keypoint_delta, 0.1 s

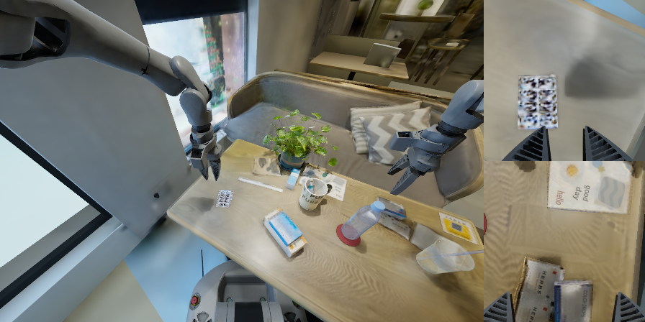R 582 504 394, 2 100 2, 45 -3 89, 95. L -125 531 442, 0 100 0, -99 0 12, 32. Base. Camera 685, 0 70 71, 100 0 0

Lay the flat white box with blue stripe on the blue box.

R521515494501502497504500506 L500500500496500501505500500 B500500500
